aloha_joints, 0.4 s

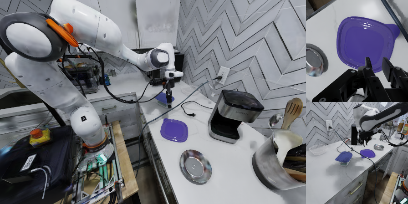R joints 14 -13 -14 -129 -26 110 46, 459 -86 143, -9 -36 -93, 55 76 -35, 24. Camera 157 -478 515, 35 74 -57, 90 -44 -2
[0.248, -0.233, -0.237, -2.253, -0.448, 1.926, 0.795, 0.27]

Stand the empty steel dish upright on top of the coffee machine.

[0.202, -0.233, -0.279, -2.328, -0.619, 1.991, 0.642, 0.27]
